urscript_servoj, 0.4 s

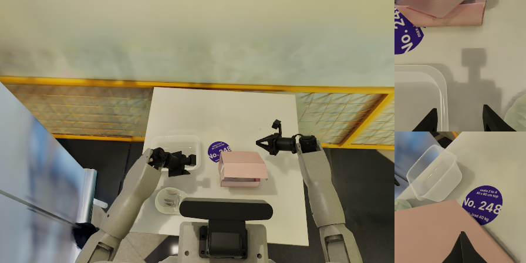R joints -12 -33 12 87 -27 -46 61, 589 -195 191, 24 87 -44, 70 -47 -54, 0. L joints 5 32 -20 -108 -26 27 79, 476 117 148, 8 -56 -83, -100 -3 -7, 40. Camera 10 39 1391, 46 3 -89, 3 -100 -2
servoj([-0.2044, -0.5701, 0.2149, 1.5193, -0.4697, -0.7983, 1.0619]) # right
rq_move(255) # right
servoj([0.0919, 0.5528, -0.3447, -1.8785, -0.4451, 0.4636, 1.3741]) # left
rq_move(142) # left

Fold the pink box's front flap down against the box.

servoj([-0.0455, -0.6190, 0.1749, 1.7803, -0.4388, -0.8374, 0.8538]) # right
servoj([0.0509, 0.5789, -0.2148, -1.8026, -0.3108, 0.3060, 1.3389]) # left
